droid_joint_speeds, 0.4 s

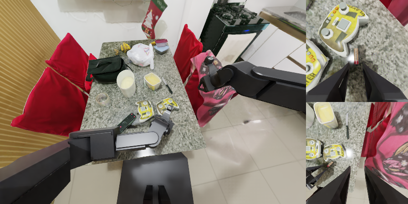R joints -59 53 81 -116 -72 -42 57, 539 -218 218, 39 14 -91, 34 -94 1, 34. L joints 23 -14 -83 100 26 54 -59, 414 -40 44, 45 -24 -86, -48 -88 -1, 32. Torso joints 53. Base. Camera 218 24 594, 52 1 -86, 2 -100 0

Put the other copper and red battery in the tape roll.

[0.00, 0.00, 0.00, 0.00, 0.00, 0.00, 0.00, 0.64, -0.01, 0.02, 0.02, -0.07, 0.03, -0.04, 0.06, 0.67, 0.000, 0.000, 0.000, 0.000]
